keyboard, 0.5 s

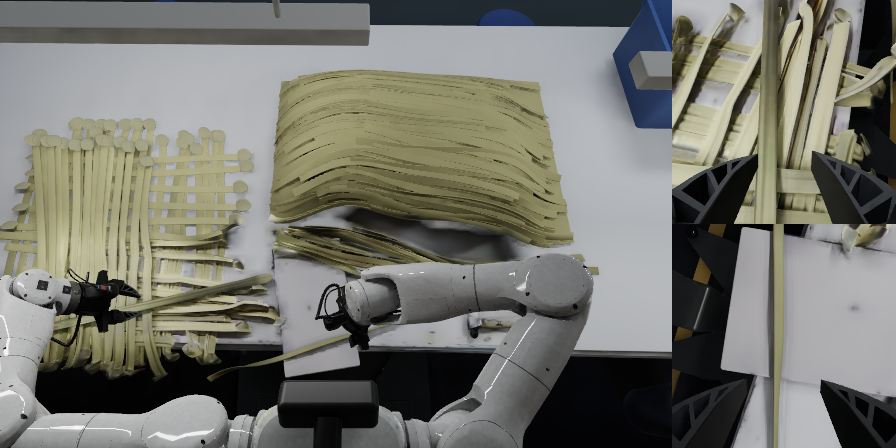R 27 1061 192, -20 98 -5, -30 -1 95, 54. L -518 1081 249, 49 86 11, 23 0 -97, 49. Camera 1200, -1 92 40, 100 1 0

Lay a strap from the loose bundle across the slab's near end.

R> a1 f2 s1
